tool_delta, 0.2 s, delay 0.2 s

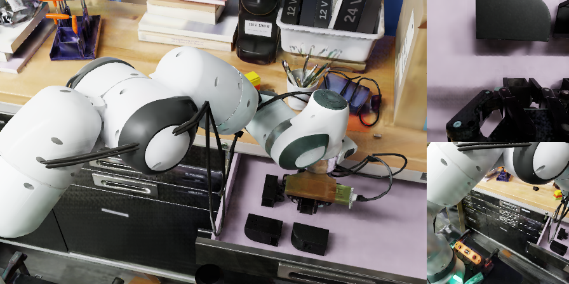R 227 977 743, 0 100 -1, -97 0 24, 32. Camera 1197, 0 71 70, 100 0 0

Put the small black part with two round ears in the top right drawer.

R499496501500499499515
